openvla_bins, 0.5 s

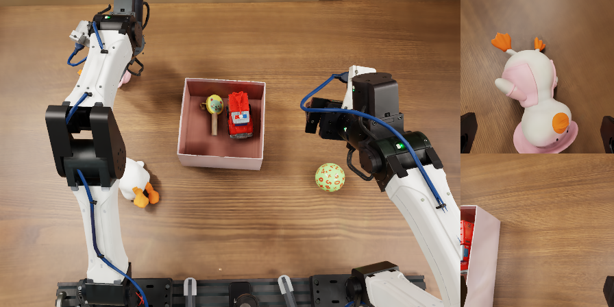R 201 -85 760, -14 -36 92, 98 8 18, 94. L -291 -216 926, -50 3 87, 40 -88 26, 87. Camera 896, 0 -31 -95

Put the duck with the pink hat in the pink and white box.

128 128 128 128 128 128 255 111 129 158 129 129 129 214
